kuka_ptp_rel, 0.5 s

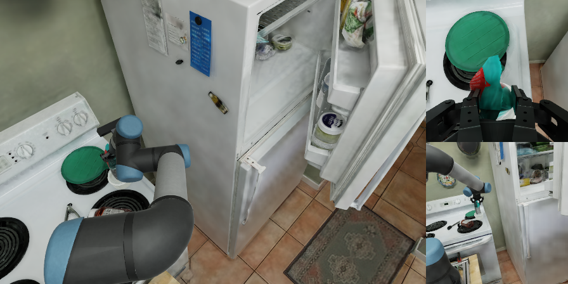R joints -146 -66 98 -142 -67 -31, 428 573 169, 4 50 -86, 94 -31 -14, 36. Camera -2 -49 1065, 57 27 -78, 44 -90 1

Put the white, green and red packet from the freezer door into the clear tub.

PTP_REL {A1 -1.11, A2 -3.18, A3 0.20, A4 3.80, A5 0.38, A6 -1.14}
GRIP(55.5)
